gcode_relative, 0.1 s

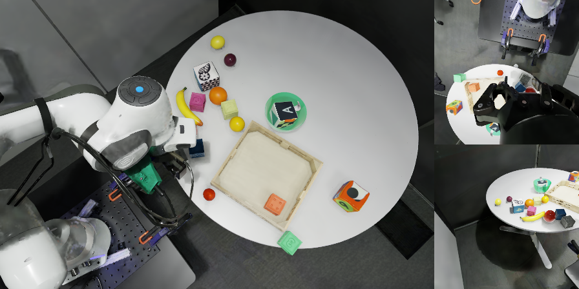R 339 -26 286, -13 -10 -99, -19 98 -8, 68. Camera 340 -255 1063, 18 24 -95, 78 -63 -1

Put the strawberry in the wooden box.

G91 G1 X1.9 Y-4.4 Z-7.5 A0.5 B-0.3 C-0.1 S67.0
